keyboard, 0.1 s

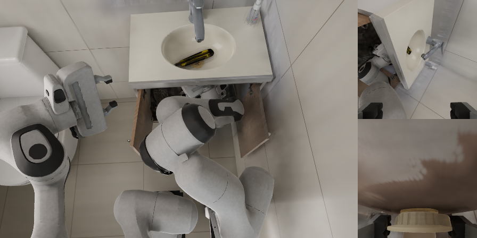R 65 854 541, -43 -52 74, 87 -1 49, 57. L -195 559 273, 77 34 54, 1 -85 52, 66. Camera 1199, -2 94 33, 100 2 0

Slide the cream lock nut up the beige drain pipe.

R> r2 x35 L> z3
